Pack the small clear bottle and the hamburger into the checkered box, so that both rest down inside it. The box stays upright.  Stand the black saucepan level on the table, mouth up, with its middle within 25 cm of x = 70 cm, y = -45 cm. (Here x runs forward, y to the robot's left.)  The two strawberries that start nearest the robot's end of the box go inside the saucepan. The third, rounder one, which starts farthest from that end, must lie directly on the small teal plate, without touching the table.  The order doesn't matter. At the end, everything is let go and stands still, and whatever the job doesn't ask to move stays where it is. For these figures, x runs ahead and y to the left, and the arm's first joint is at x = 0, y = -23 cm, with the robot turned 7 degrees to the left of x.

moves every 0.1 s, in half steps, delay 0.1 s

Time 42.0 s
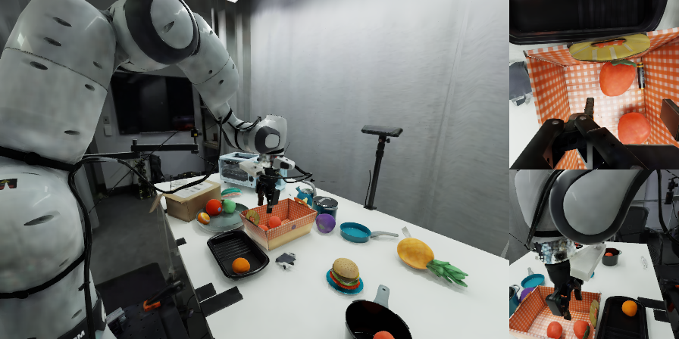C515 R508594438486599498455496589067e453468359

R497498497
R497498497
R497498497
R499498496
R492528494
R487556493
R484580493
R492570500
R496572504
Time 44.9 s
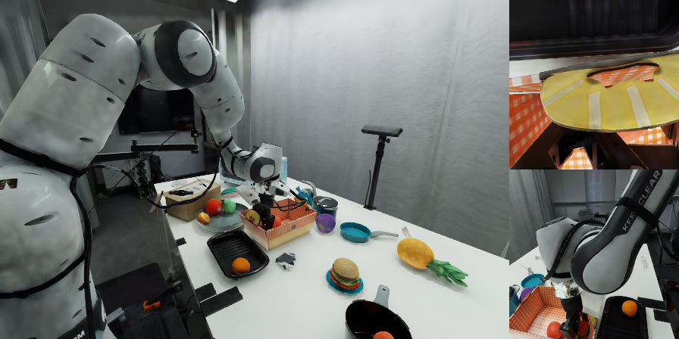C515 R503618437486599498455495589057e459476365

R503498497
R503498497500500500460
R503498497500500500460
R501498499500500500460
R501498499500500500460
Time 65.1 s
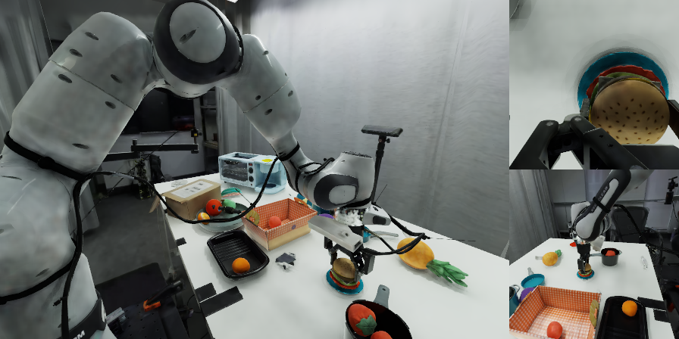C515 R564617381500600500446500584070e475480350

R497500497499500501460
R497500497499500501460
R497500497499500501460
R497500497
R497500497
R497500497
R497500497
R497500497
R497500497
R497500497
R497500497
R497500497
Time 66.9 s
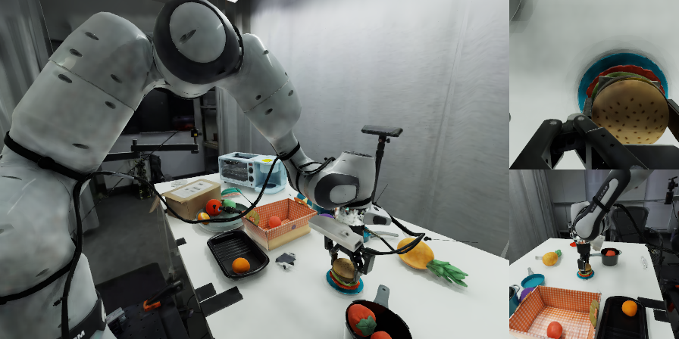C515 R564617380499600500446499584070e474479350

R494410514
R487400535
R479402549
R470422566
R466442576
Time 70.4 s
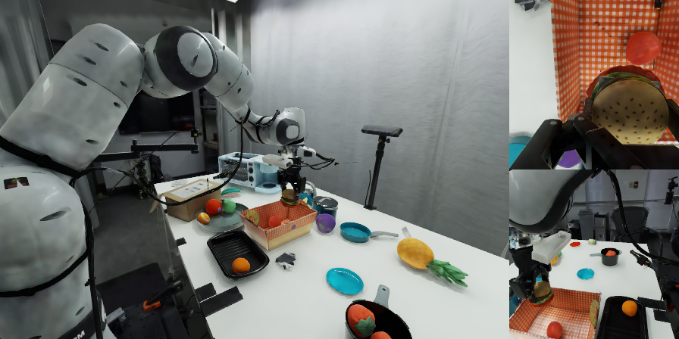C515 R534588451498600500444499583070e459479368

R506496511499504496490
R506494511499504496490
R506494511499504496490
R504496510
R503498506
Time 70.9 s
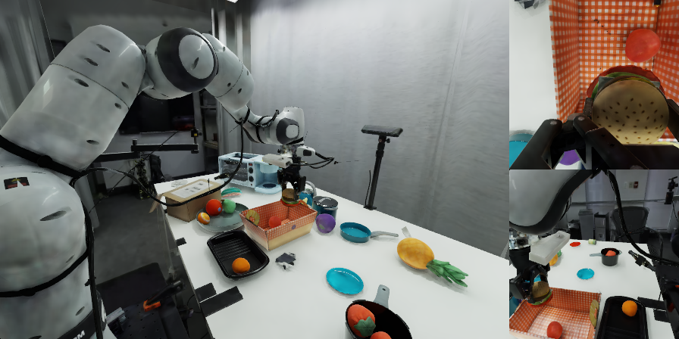C515 R535588452499600499445500583070e459480369

hold
hold
hold
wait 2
R503530497
R506560497
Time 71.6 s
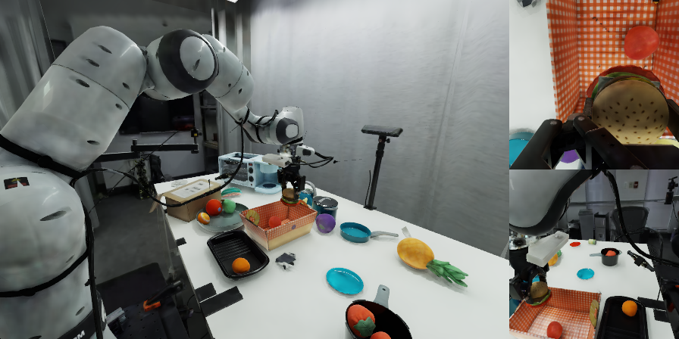C515 R535588452499600499446500584070e460481370

R506556497
R508572503
R510576507506498497490
R508572508507498496490
R508568508507498496490
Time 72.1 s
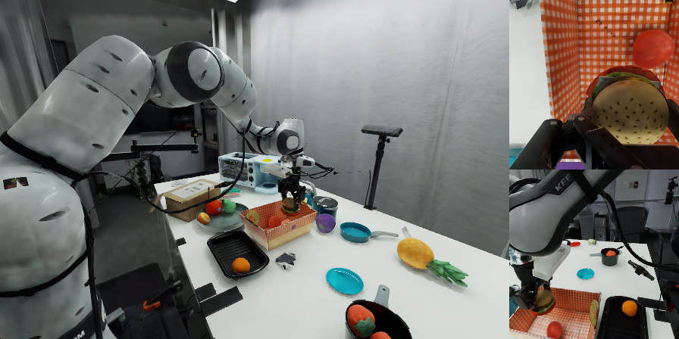C515 R535601451499600497446502584070e462485372

R506560508506498497490
R504550507506498497490
R504540507506498497490
R506532508506498497490
R507526507506498497490
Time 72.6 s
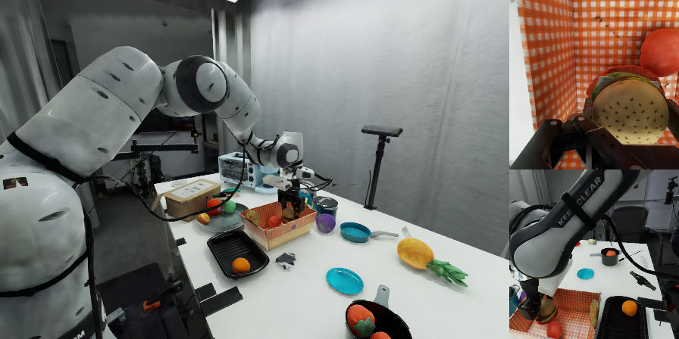C515 R535610451499600497446502584070e464490374

R507520507506500497490
R507520507507500499490
R506522508507500499490
R506524508507498499490
R504520510507498499490
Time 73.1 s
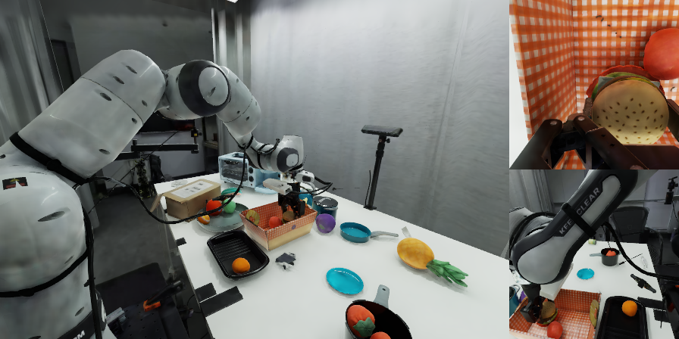C515 R535614450499600497446502584070e464491375

R504514510506498497490
R506508511506498497490
R507502510506498497490
R507502510506498497490
R506502508506498497514
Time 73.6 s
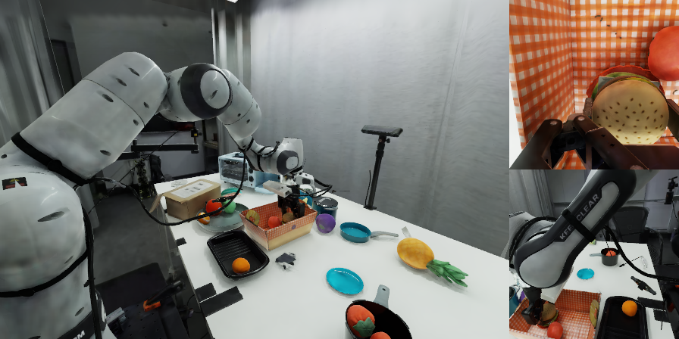C515 R535615451499600498446502584070e465492375

R504502507504498499511
R501502504503498500511
R499502501503498500505
hold
hold
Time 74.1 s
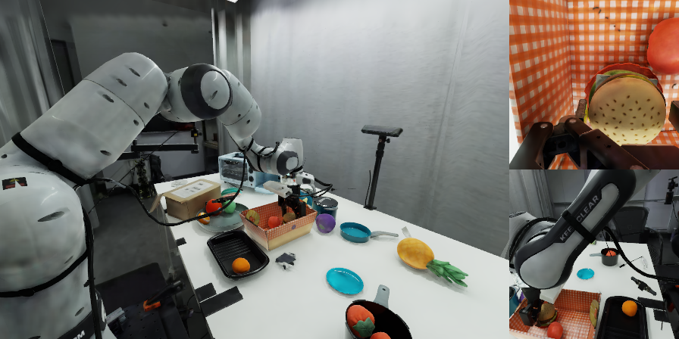C515 R536615452501600499445501584081e465492375

R496502496
R496500496
R497500497
R497498497
hold
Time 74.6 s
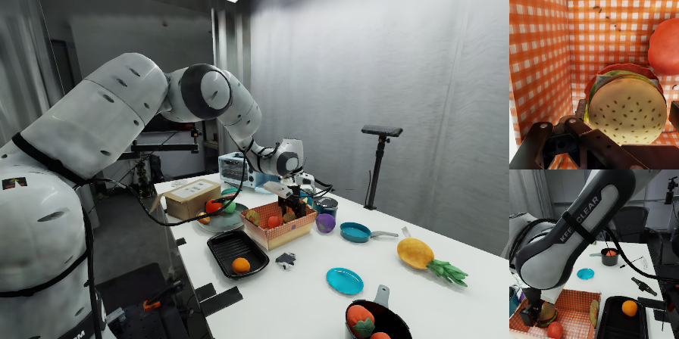C515 R536616452500600500445500583081e465492375

R499498499
R499496499
R499496499
R499496499
R499496499
R499496499
R499496499
R499496499
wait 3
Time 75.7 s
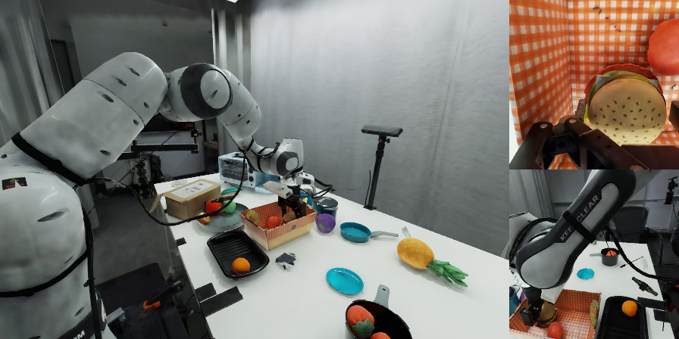C515 R536615452500600500445500584081e465492375

hold
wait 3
R500472500
R500446500
R497420500500502500500
R492404494497504503500
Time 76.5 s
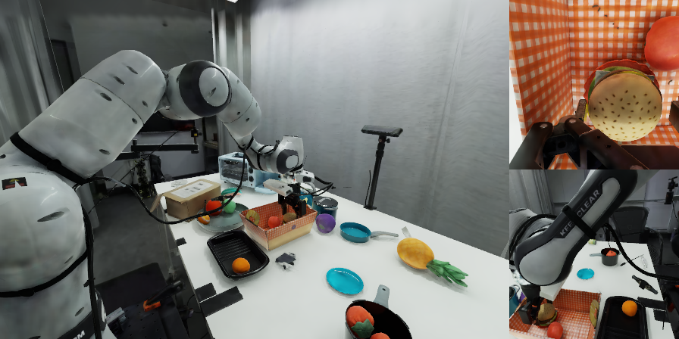C515 R537610453501600502445499584081e464490374

R484418490496520504500
R480438489496536504500
R477460489496550504500
R476474487494556503500
R472480489494558503495
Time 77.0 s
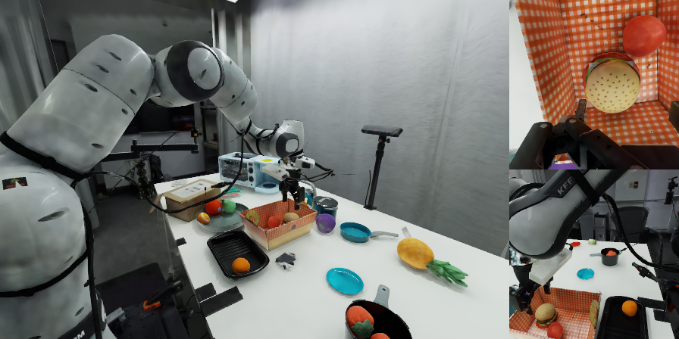C515 R535598453500600503461497592081e461483371

R467480490494560503495
R465480493494560503493
R463482492496560501500
R462484493496560501495
R462488493496560501500
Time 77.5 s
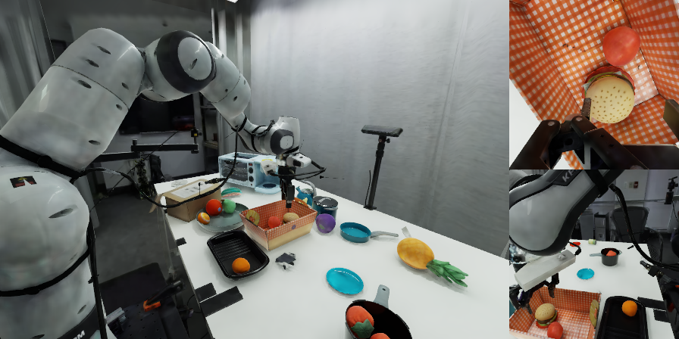C515 R530595453499600503494497600072e457480371

R463490494496560501495
R465494496497560500500
R467496496497556500500
R472496497499552499500
R476496499499546499500
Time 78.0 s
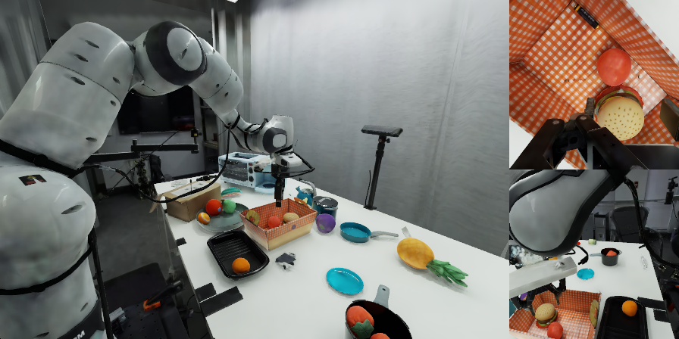C515 R523595452497600503527498596067e452477371

R480496500500542497500
R482496501500540497500
R482496501499538496500
R484496501497532497500
R490496501499522499500
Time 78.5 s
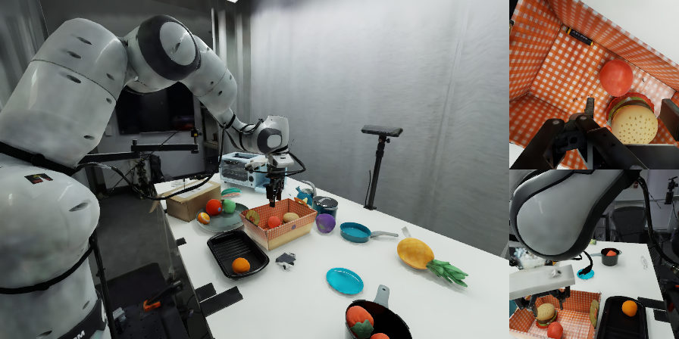C515 R519595452498600503547498588067e450475370

R497496503500516497500
R500496503500512497500
R503496503499510496500
R501496504499508496500
R500496506
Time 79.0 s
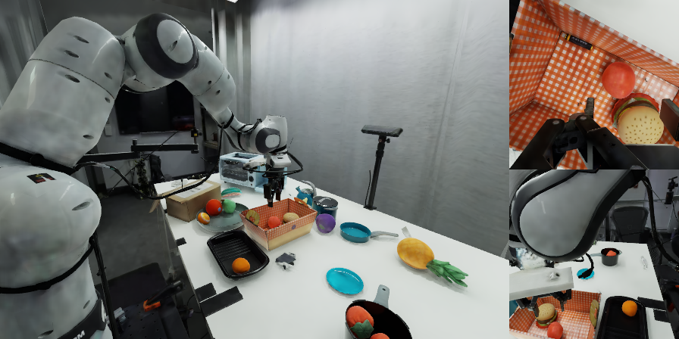C515 R519594452498600503552498586067e448474370

R500498503
hold
hold
hold
hold
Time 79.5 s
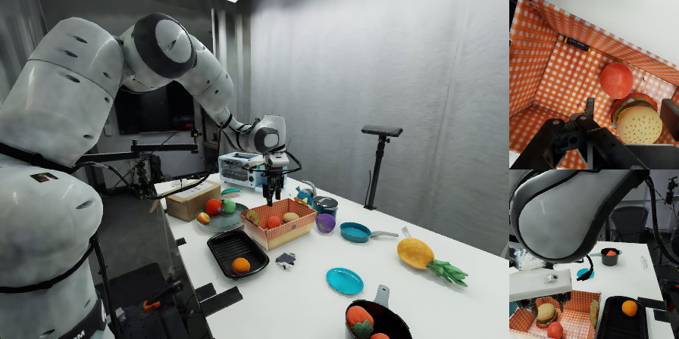C515 R518594452499600503553498585067e448474371

hold
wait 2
R500530500500500500500
R497560500501502499500
R496584501503504500500
R496574504
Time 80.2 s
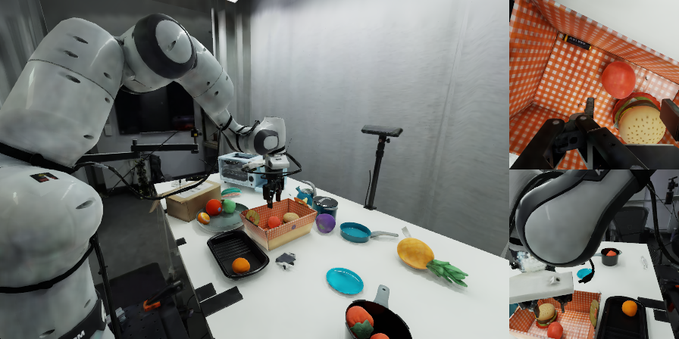C515 R518598451501600503553497584067e448475372

R499574510
R500566514
R501562516
R501556516
R504550516
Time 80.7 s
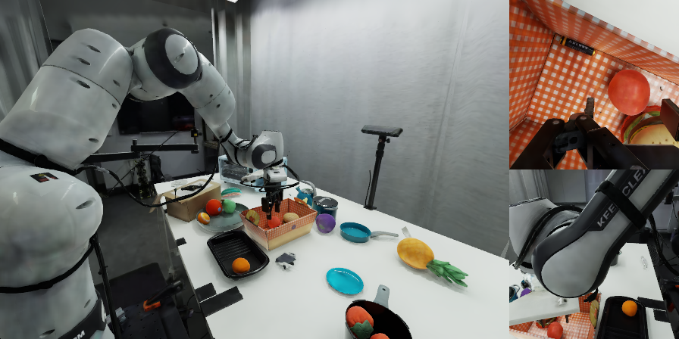C515 R517609451501600503554497584067e449479375

R504544516
R506538517
R506530517
R507528518
R507528518
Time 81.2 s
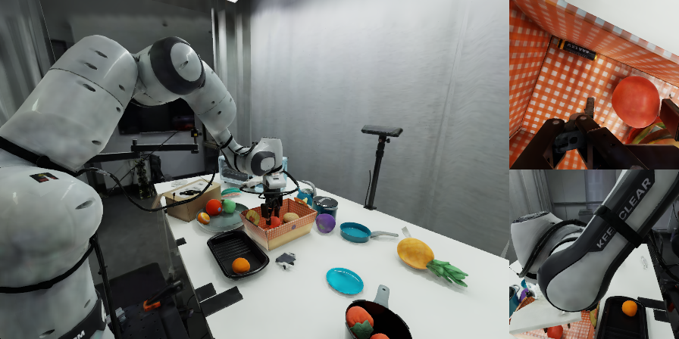C515 R517614450502600502554497584067e450482377

R508532520
R508530520
R508526520504500504489
R508520517504500504489
R508516517504500504492
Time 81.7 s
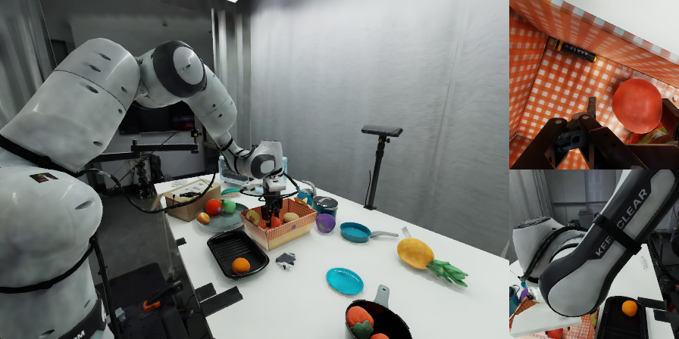C515 R517616451502600503555497584056e451483378

R506516514
R506516514
R504516513
R504512510
R503506506
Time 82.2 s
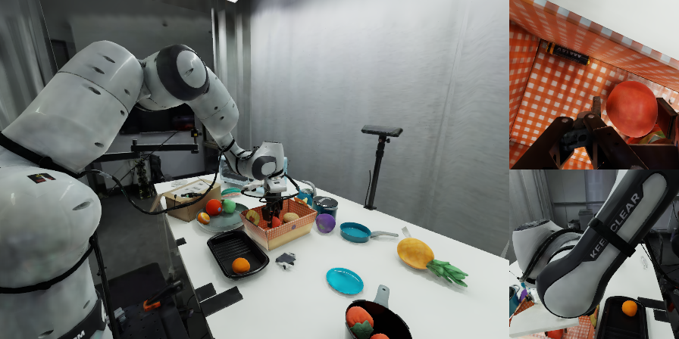C515 R518618452500600504556496583056e452485378

hold
hold
R497494500499500501460
R497494497499500501460
R496496496499500501460
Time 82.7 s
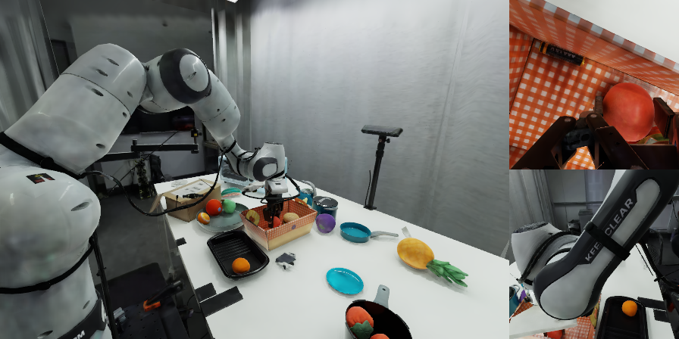C515 R518619453500600505555496584043e452486379

R496498496499500501460
R496498496499500501460
R496498496499500501460
R496498496
R497498497
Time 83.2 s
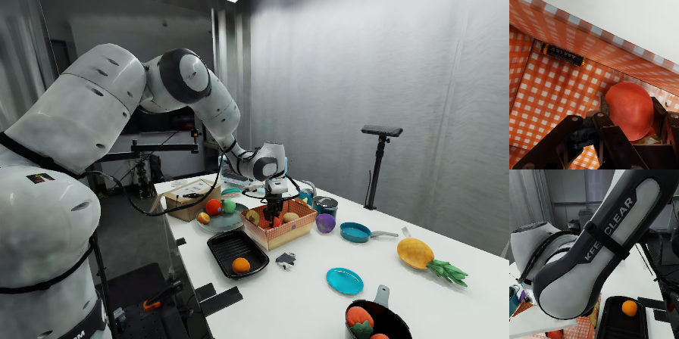C515 R518619453500600504555496584042e452486379

R499498496
R499496496
R500496497
R500496497
R500496497
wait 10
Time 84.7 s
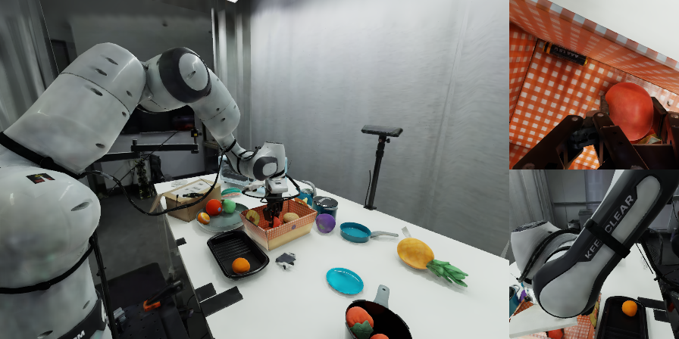C515 R518618452499600504555497584042e452484378

hold
R500482500
R499464499
R499438496
R497418494
R497406492
R496402490
R501406479496500499490
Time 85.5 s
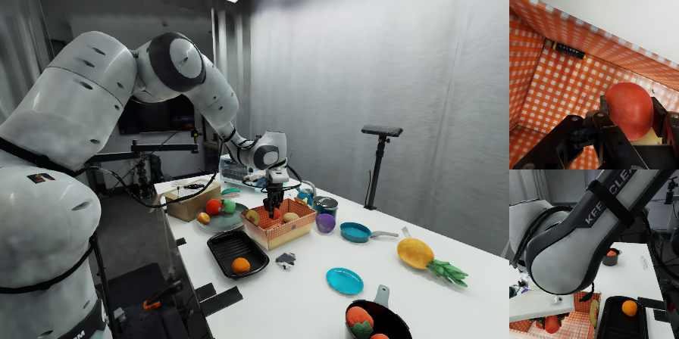C515 R518604453498600506555496583042e450478373

R508410469494502497490
R520424452496504496490
R531434441494506494490
R538452428494506494490
R544466419494506497490
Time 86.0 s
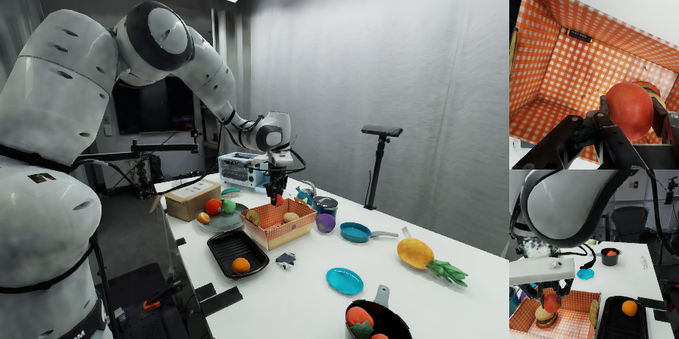C515 R522589446499600506557496582042e448471366

R547484417494504497490
R552496414494504497490
R554510415496504496490
R554516418
R554524424499502496490
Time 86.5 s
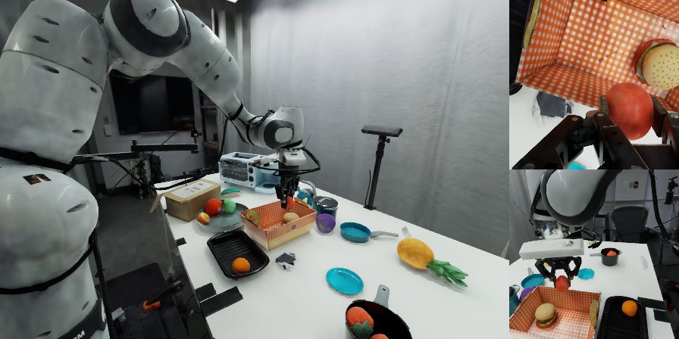C515 R531588430498600504561498580042e449467361

R555528428500502494490
R557532432500504494490
R557536435500504494490
R558540439503504494490
R561544442503506494490
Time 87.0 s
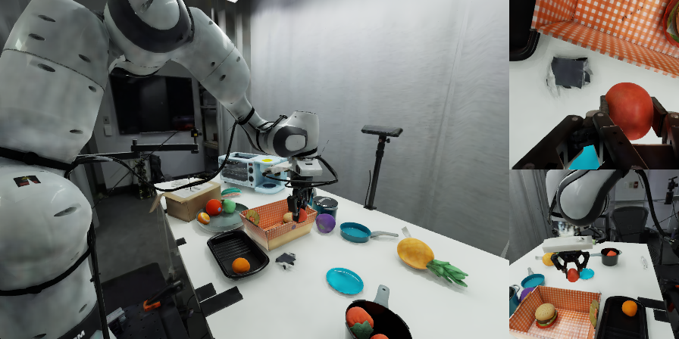C515 R539593414498600503562499578042e453468358

R564548442503506494490
R568550441501506493490
R568550441501504493490
R569550439501504493490
R571548438500506494490
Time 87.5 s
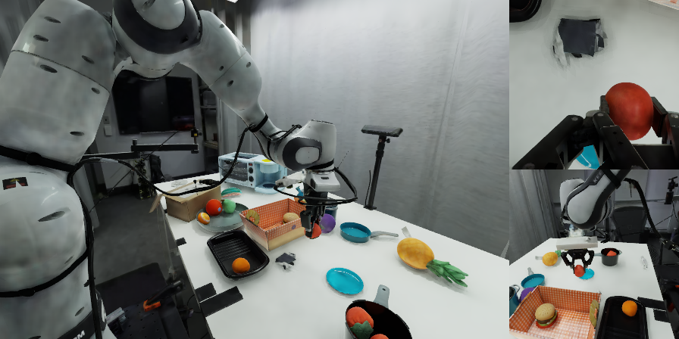C515 R547600401498600504565499576042e458469356

R572546436500506494490
R558534459500504494490
R562532460501504493490
R568530458501504493490
R574532449501504493490
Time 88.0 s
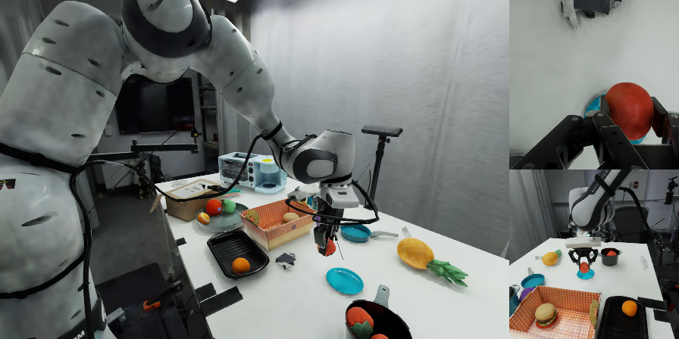C515 R554605389498600504567499574042e463472354

R565528463500502494490
R557542475500502494490
R547550490500502494490
R541558499499502493490
R541558501499500493490
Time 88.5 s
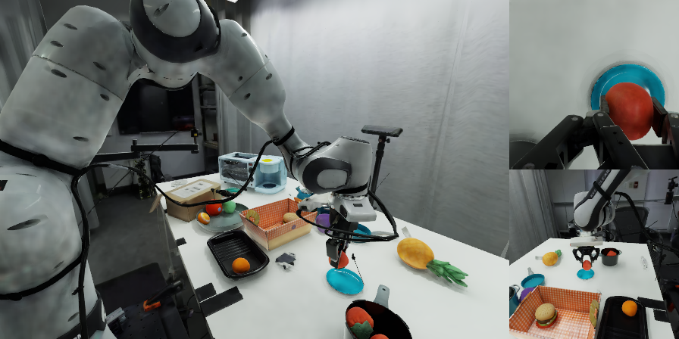C515 R559609380498600504568499573042e467474354

R540552503500500494490
R538544504501500493490
R538538504501500493490
R535528507501500493490
R534528511503500494490
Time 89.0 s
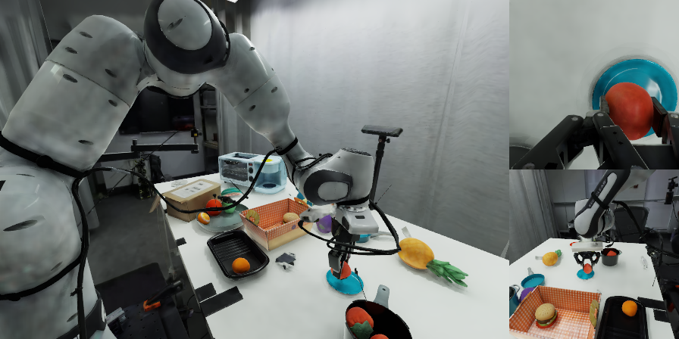C515 R560615379498600503568499573042e470478355

R533530513
R531532511
R531532511500500494490
R530526513500500494490
R530522513500500494490
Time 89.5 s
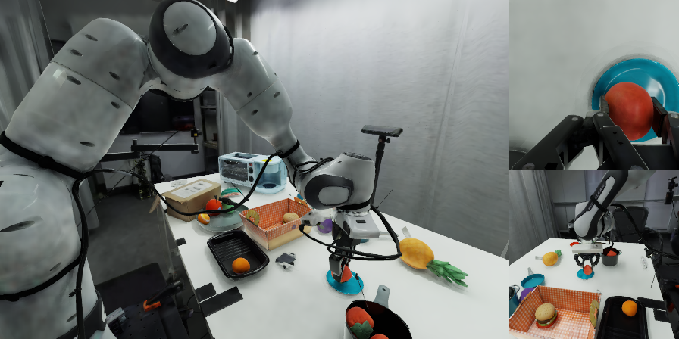C515 R560618379498600504568499573042e471479356

R530518513501502493490
R528516511501502493490
R528516511501502493490
R524516510
R517512506500500497528
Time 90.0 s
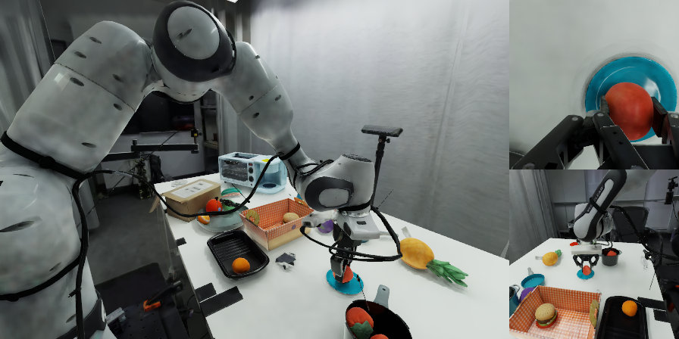C515 R563619380500600504568497573042e472481356

R510508504500500500528
R504502501500502500528
R500498500500502500520
R497496500500502500511
R497496500
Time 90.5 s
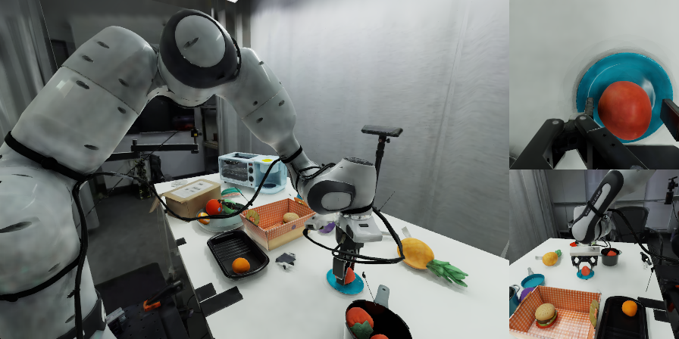C515 R565621380501600504568497573070e474483357

R494496500
R494496500
R494496500
R494496500
R494496500
R494496500
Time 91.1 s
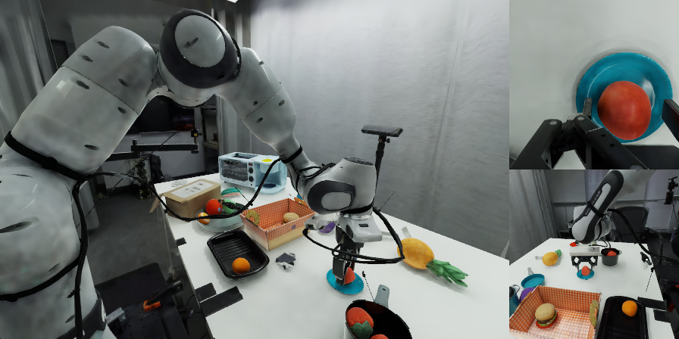C515 R565621380501600504569497572070e474483357

R494496500
R496496499
R496496499
R496496499
R496498499
R496498499
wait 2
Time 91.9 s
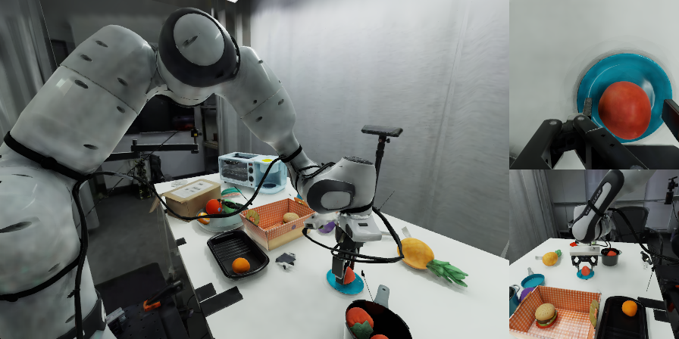C515 R564620380501600504569496572070e473482356

hold
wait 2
R501472496
R500442494
R494418486
R486404477
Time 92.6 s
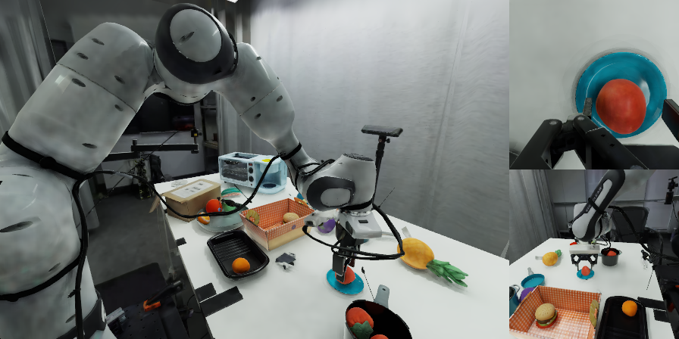C515 R565615381502600505569495572070e471479355

R472408458
R462418442496502504500
R451446425494502506500
R443468415494502506500
R439486411494502506500
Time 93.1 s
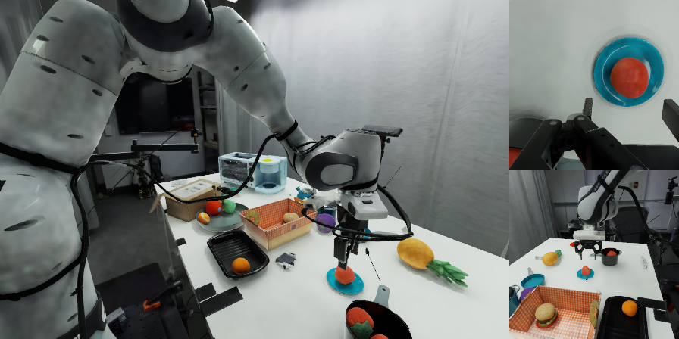C515 R561602372502600505571495571070e464470349

R441492409
R445494411
R449492409499498499500
R452490409
R455488407497496497500
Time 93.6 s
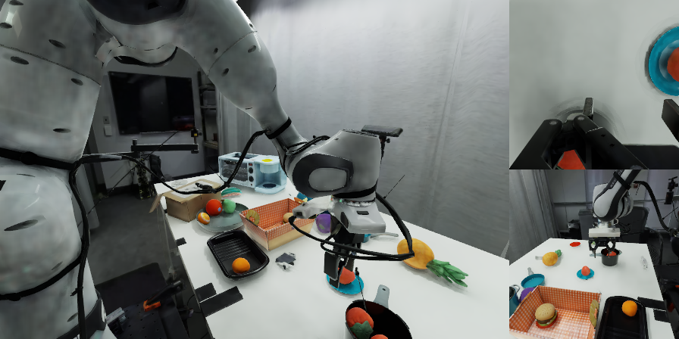C515 R550602356499600503574499568070e459463342

R456484408497496497495
R458484407497496497495
R458482409500494497500
R459482408500494497500
R460484407500496497500
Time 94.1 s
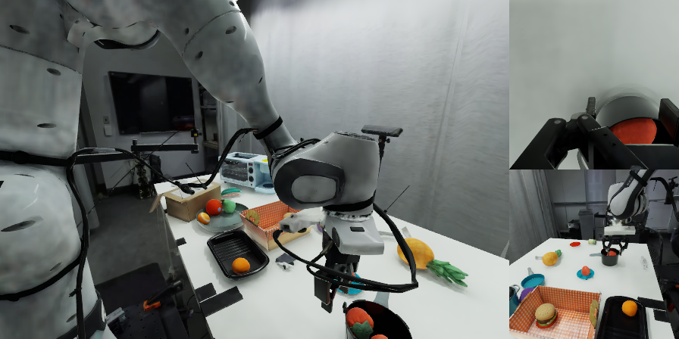C515 R541601340498600502575500566065e453459335

R462484408499496496500
R462486408499496496500
R462488408499496496500
R462492408499496496500
R462494405500496494500
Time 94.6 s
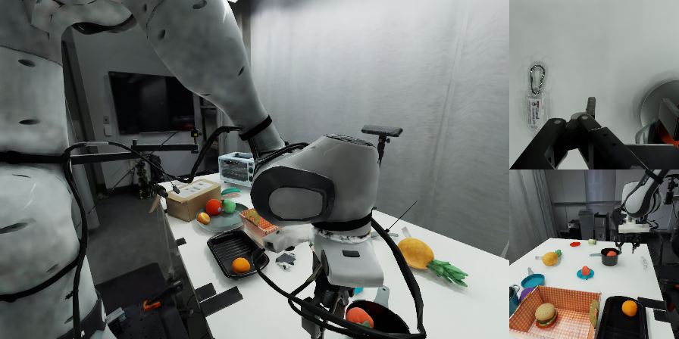C515 R531601324498600501576501565065e448455327

R477492429500494494500
R477494429500494494500
R477496426499494496500
R475498418499496496500
R483496429499496496500
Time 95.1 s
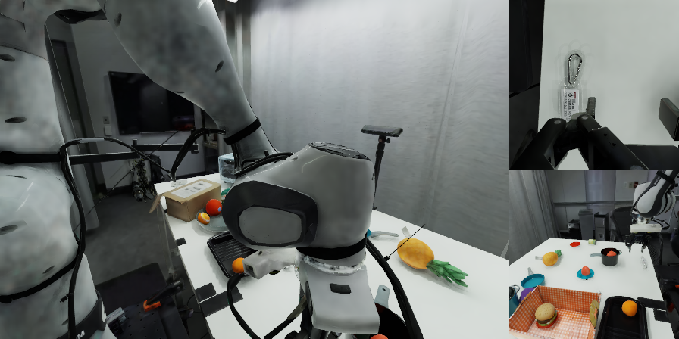C515 R524603312498600501577501564065e445454322

R487496436499494496495
R492496443499494496495
R494498446499494496500
R497496449499494496500
R500496452499494496500
